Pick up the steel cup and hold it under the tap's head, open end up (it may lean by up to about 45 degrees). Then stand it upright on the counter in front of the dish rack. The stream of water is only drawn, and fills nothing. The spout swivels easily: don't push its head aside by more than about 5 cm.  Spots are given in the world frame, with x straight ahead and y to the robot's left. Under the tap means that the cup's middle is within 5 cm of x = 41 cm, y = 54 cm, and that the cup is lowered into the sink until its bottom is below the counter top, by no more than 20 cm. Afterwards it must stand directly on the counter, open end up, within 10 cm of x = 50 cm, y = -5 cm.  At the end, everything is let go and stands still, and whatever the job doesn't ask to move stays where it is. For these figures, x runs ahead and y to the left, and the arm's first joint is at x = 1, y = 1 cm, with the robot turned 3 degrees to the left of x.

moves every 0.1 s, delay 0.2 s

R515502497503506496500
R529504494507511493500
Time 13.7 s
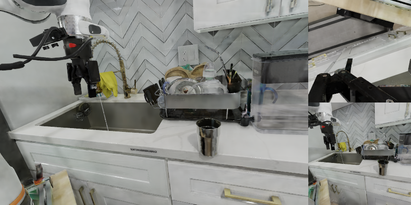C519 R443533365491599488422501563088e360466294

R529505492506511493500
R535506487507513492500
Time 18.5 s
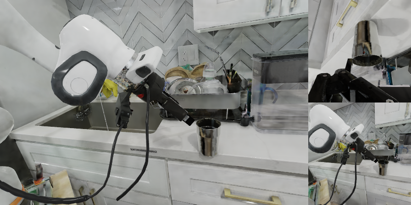C519 R519551352565574516477499597088e382454317

R528524496500502500500
R531529499
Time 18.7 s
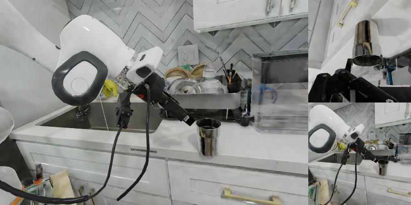C519 R520552352565574515477500597088e383454318

R526525501
R524523503
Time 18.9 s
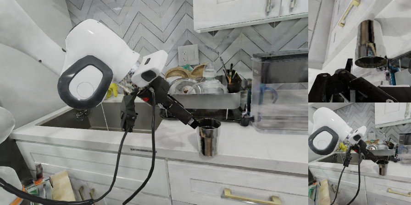C519 R523555351565574515478500598088e388454319

R521519504
R518515503
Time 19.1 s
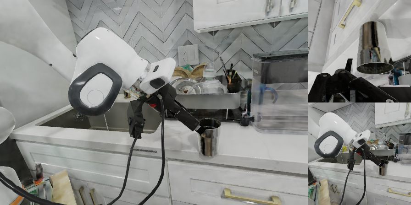C519 R527559351565575514479500598088e395454321

R515512502
R513510502
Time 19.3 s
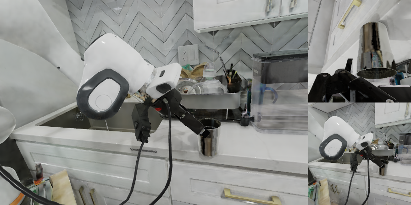C519 R529562352565575514478500598088e400454323

R511508501
R510507501
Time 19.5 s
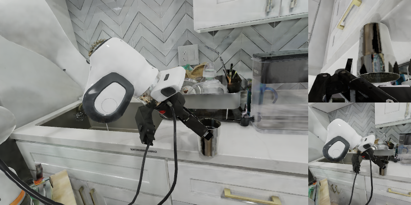C519 R531564352565575514478500598088e404454324

R509506501
R508506501
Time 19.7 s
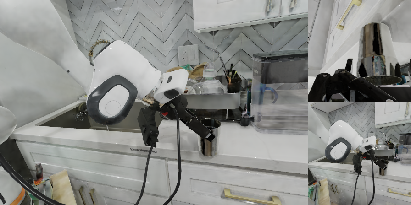C519 R532565352565575515478500598088e406455325

R508505501
R506503500
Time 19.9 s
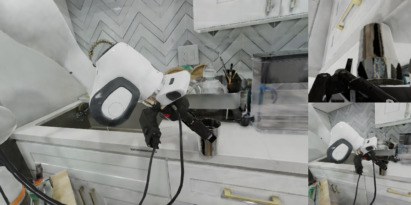C519 R534567353565575515478500598088e408455325

R505501498
R503500497
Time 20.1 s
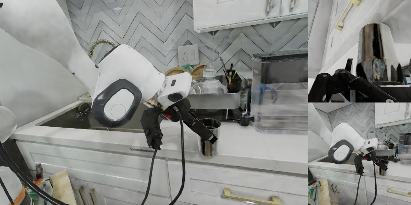C519 R534568353565575515479499598088e410456326

R502499497
R501498497
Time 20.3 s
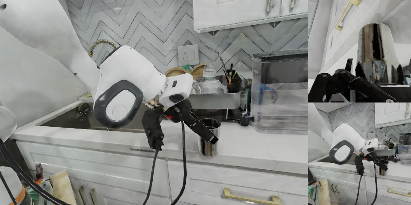C519 R535568353565575515479499598088e411456326

R501498498
R501498498
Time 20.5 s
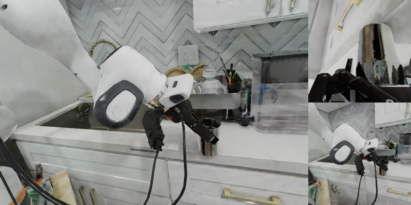C519 R535568353565575515479499598088e411456326

hold
hold
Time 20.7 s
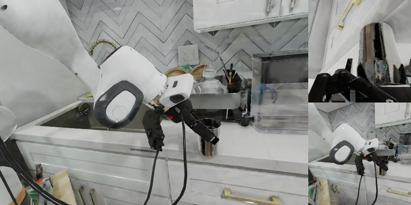C519 R535568353565575515479499598088e411456326

hold
hold
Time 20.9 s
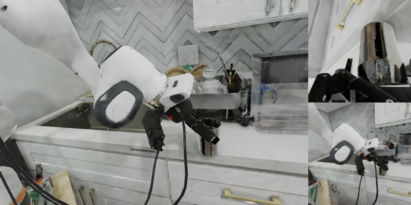C519 R535568353565575514479499598088e411456326

hold
R499499501500500500460
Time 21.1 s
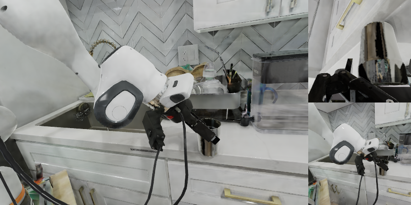C519 R536568353565575514479500598088e411456326

R499499500500500500460
R499499500500500500460
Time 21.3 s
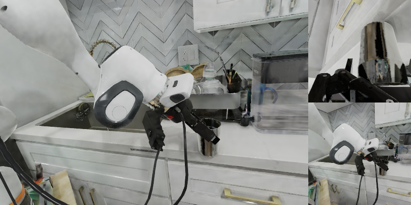C519 R536568353565575514479500598086e411456326

R499499500500500500460
R499499500500500500460
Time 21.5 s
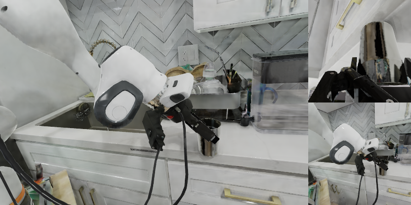C519 R536568353565574514479500598072e411456326

R499498500500500500460
R499489500500500500460
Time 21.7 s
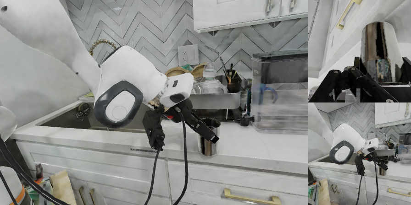C519 R536568353565574514479500598068e411456326

R499480500
R499468500
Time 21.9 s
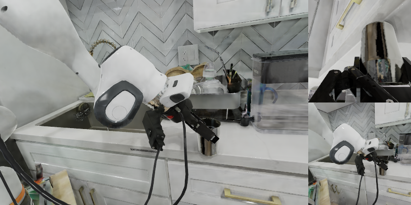C519 R536568353565574514479500598068e411456326

R498460500
R497467500
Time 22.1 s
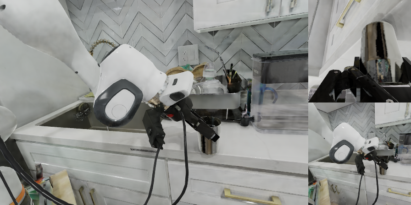C519 R536566353566574514479500598068e410455326

R495478500
R495490500
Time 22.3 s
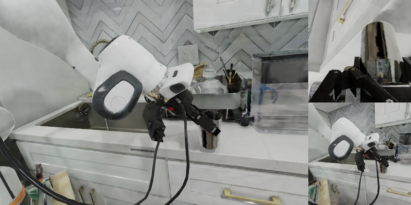C519 R537560353566574514479500598068e406455324

R495499500
R496502500
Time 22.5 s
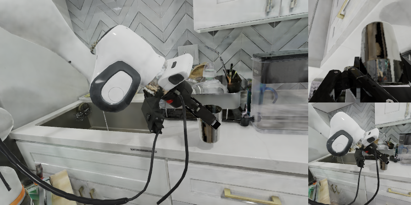C519 R536556353567573515479500598068e403454323

R496502499
R497501500
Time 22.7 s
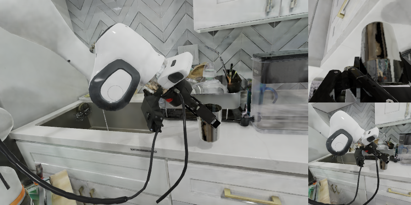C519 R536556353566573515479500598068e402454323

R498499500
R498498501
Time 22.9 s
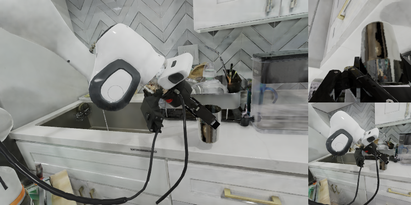C519 R536557353566574514478500598068e402454323

R499498501
hold
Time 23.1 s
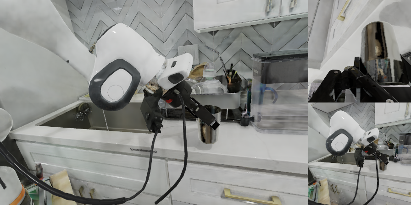C519 R536557353565574514478500598068e402454322

hold
hold
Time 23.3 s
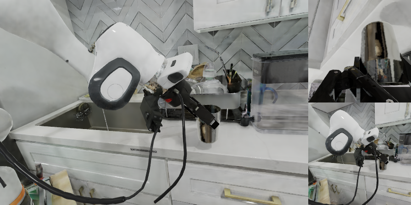C519 R535557353565574514479500598068e402454322

hold
hold
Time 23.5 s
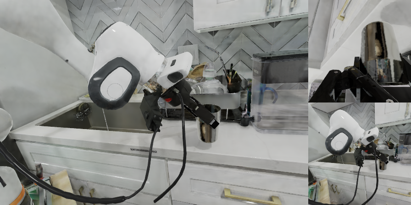C519 R535556353565574514479500598068e402454322

R488500509500498500490
R476500519500495500490
R470500524500494500490
R463499527500493500490
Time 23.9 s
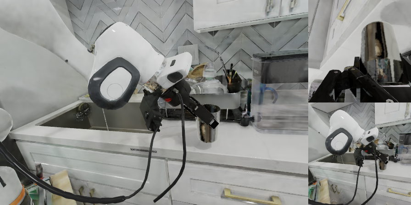C519 R534557354565575515478500598068e401454322

R460497528500493500490
R458497529500492499490
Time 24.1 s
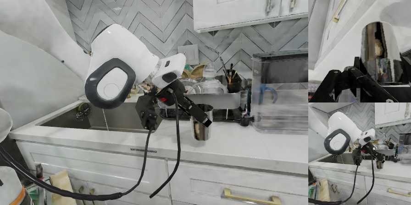C519 R530557358564575517475500597068e399454322

R466497522500494499490
R466497522500493499490
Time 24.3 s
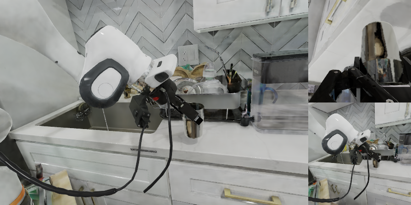C519 R525557362563575519471500596068e395454321

R465497523500493499490
R462498527500491500490
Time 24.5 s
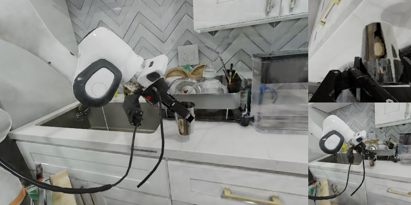C519 R520557366563575522467500594068e391454320

R469498521500493500490
R467497521500492500490
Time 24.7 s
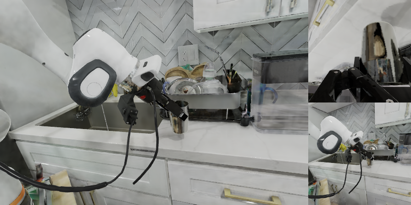C519 R515557370562575524464500593068e388454319

R467497522500492499490
R463497525500491499490
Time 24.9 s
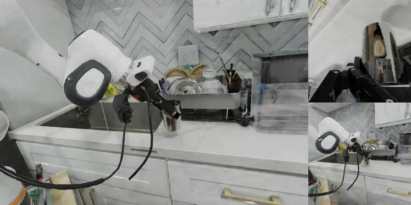C519 R510557374560575527460500591068e386454318

R470497519500492499490
R468497520500492499490
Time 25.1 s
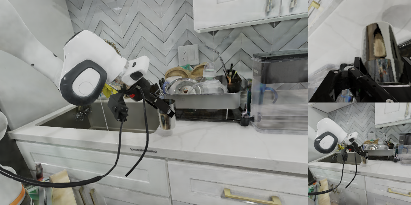C519 R506556378559575529456500590068e383454316

R467497522500491499490
R463497526500489499490
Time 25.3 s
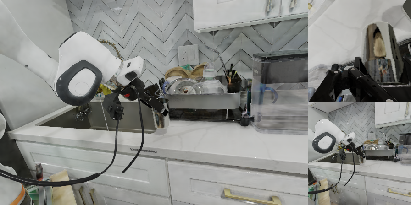C519 R501556382558575532452499588068e381455314

R470497521500491499490
R469497521500491499490
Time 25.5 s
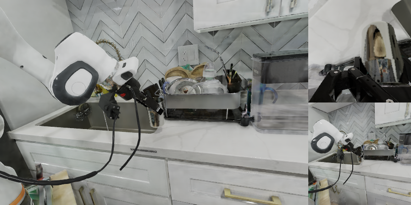C519 R496556386556575535448499586068e379455312

R469497522500490499490
R465498526500489499490
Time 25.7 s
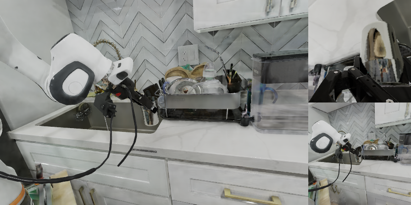C519 R491556390555575538444499583068e377456310

R472498520500491499490
R472498521499490499490
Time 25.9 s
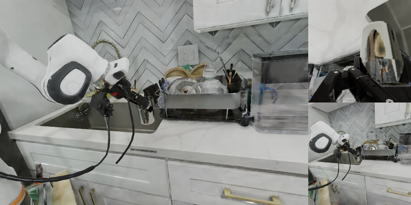C519 R486556393553575540440499580068e376456308

R470498523499490499490
R466498528500488499490
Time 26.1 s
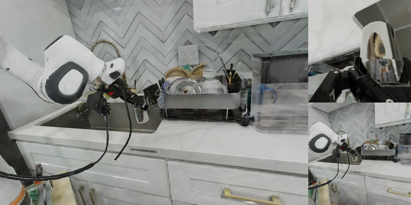C519 R481556397551575543436499577068e376457306

R473499522500490499490
R473500523500490499490
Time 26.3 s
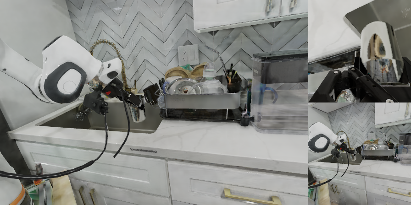C519 R477556401548575545433499574068e376457304

R472500525500489499490
R469500530500488498490
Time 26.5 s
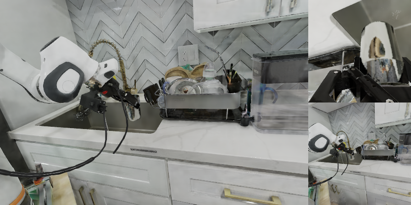C519 R472556405546575548429499570068e376458303

R475500524500490498490
R475501525500490498490
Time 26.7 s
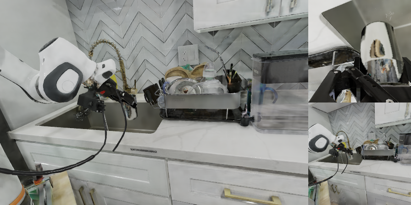C519 R467557409543575550425499566068e377458302

R474502528500489499490
R470503534500488499490
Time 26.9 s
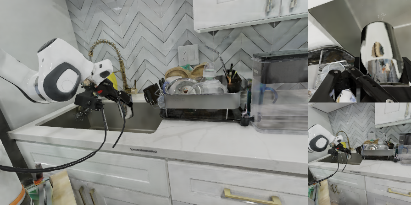C519 R463557413541575552422499562068e378458301

R477503529500490499490
R479503532500490499490
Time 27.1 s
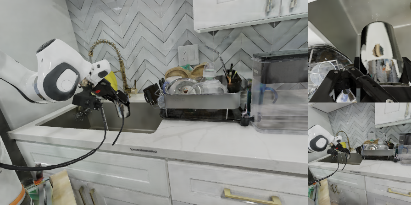C519 R458557416538575554419499558068e379458301

R479503535501490498490
R475503541501489498490
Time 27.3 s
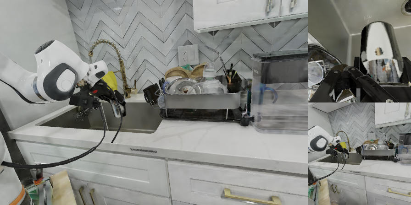C519 R453557419535576556416499554068e381457301

R481503536501491498490
R480505537501491499490
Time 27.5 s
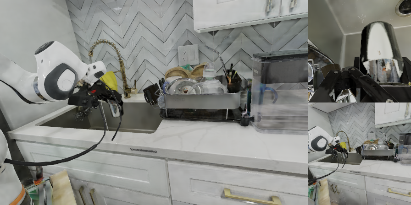C519 R449558423532575557413499550068e382457302

R478506539502491500490
R473507543502489500490
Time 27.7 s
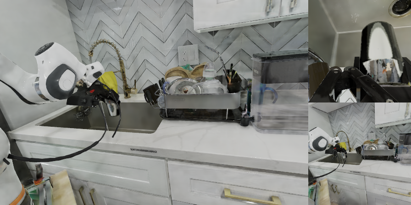C519 R445558427530575558411500545068e384456304

R479507537501491500490
R479510537501492499490
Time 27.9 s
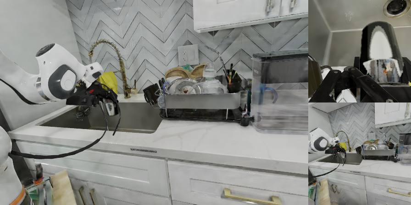C519 R441559431527575560409500541068e386455307

R479512538501492499490
R474515541502491499490
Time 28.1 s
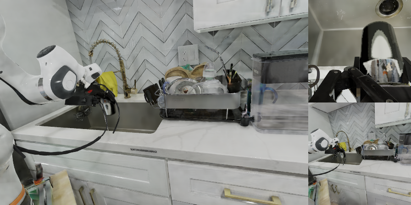C519 R436560435524576561407500537068e388455310

R480513535502493500490
R479517536502493501490
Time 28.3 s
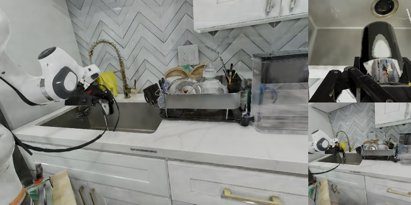C519 R432561439522575562405501532068e389454314

R477519537502493501490
R472522539502492501490
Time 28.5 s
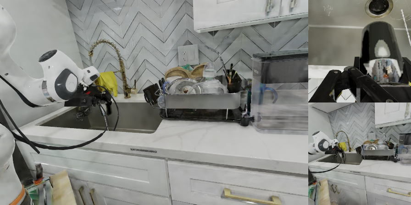C519 R429563443519575563404501529068e390454318

R478519534502494501490
R481523533502495500490
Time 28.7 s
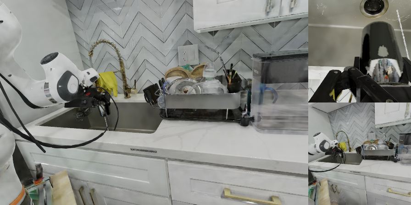C519 R424566447517576563403501525068e391454323

R484526533502495499490
R481530534502493499490
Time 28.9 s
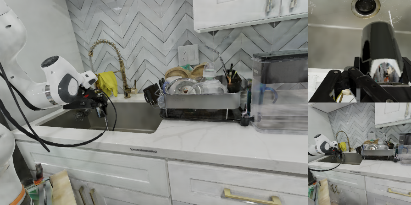C519 R419568450514576564402500521068e392454328

R485526529502494500490
R487527531502495500490
